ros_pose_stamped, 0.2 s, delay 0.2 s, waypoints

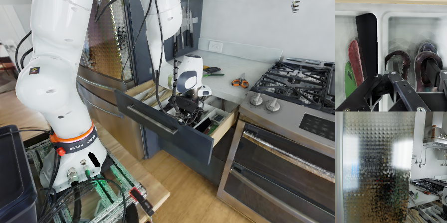R 476 -108 -121, -1 -3 -100, -9 100 -3, 45. Camera -57 -517 426, 55 60 -58, 73 -69 -2
pose: {position: {x: 0.4759, y: -0.1082, z: -0.1212}, orientation: {x: 0.047, y: -0.999, z: 0.016, w: 0.004}}
gripper: {position: 0.0451}

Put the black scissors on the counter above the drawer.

pose: {position: {x: 0.4809, y: -0.1080, z: -0.1235}, orientation: {x: 0.046, y: -0.999, z: 0.018, w: -0.008}}
gripper: {position: 0.0454}
